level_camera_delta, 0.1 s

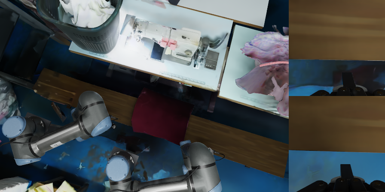R 450 1741 -101, 20 96 19, 95 -14 -27, 0. L -254 1742 136, 20 96 19, 95 -14 -27, 0. Camera 2155, 0 98 20, 100 0 0

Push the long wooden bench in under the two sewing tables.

R501501499500500500500 L498501500500500500500
